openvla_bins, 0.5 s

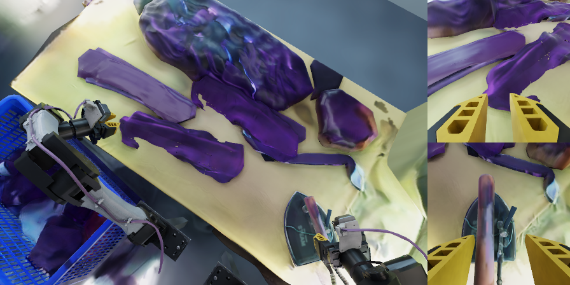R 332 255 718, -6 -31 95, 97 -24 -2, 66. L -329 -72 854, 70 -26 67, 53 82 -23, 26. Camera 888, 0 -26 -96

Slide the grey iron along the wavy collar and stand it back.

131 132 110 129 129 127 181 128 128 128 128 128 128 72
